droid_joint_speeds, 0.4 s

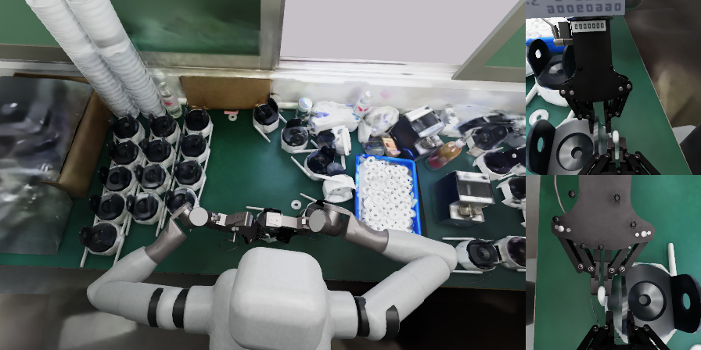R joints 61 57 -81 -133 47 55 22, 253 -26 106, 4 53 -85, 100 -7 0, 13. L joints -7 55 33 -124 -24 18 -56, 236 14 126, -12 -88 -47, -99 13 1, 4. Camera 30 34 1145, 40 0 -92, 4 -100 2

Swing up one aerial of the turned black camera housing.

[0.05, 0.00, -0.05, 0.00, 0.03, -0.02, -0.02, 1.00, -0.03, 0.06, -0.06, -0.07, -0.07, 0.08, -0.02, 0.73]
